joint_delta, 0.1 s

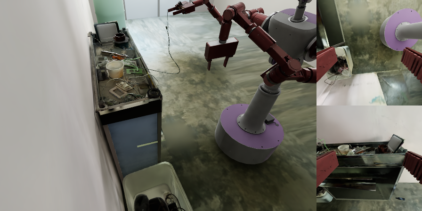R joints 99 -18 -45 -109 72 51 10, 580 -649 275, 98 0 -19, -1 -100 -5, 92. L joints -23 107 -30 -51 -83 113 29, 557 -14 144, -11 -9 -99, -99 14 9, 92. Base. Camera 1200 734 697, -25 -68 -69, -94 34 0

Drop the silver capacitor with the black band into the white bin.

B510499499
